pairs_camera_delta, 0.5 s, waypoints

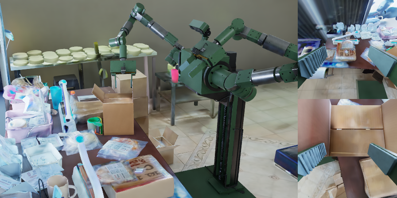R -150 -80 2024, 3 98 -18, -100 2 -5, 86. L 155 -115 1376, -74 67 -4, -36 -34 87, 86. Camera 868, 0 -94 -34

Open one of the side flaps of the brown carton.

R: position x=+29 y=+10 z=+5 rotation rx=+0.2 ry=-0.4 rz=+0.3 grip=+1 | L: position x=+0 y=+0 z=+0
